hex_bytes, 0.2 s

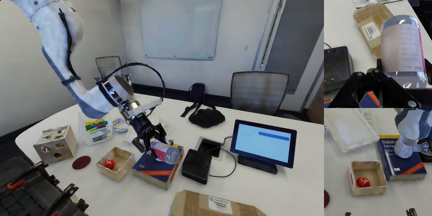R -14 381 379, 59 60 -54, -67 -1 -75, 62. Camera 594, -1 46 89, 100 3 0

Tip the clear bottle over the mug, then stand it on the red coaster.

80E7207D279D871900C37
